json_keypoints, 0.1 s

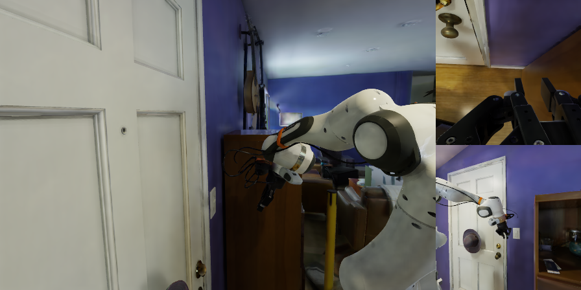R 307 421 -280, -5 46 -88, 95 28 10, 26. Camera -619 115 106, 87 47 -13, 47 -88 -3
{"arm": {"points": [313.3, 365.8, -174.1, 285.4, 414.9, -282.4, 329.3, 427.9, -278.0]}}

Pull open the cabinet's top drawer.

{"arm": {"points": [402.4, 305.6, -183.8, 374.2, 367.8, -285.2, 419.9, 371.8, -285.0]}}
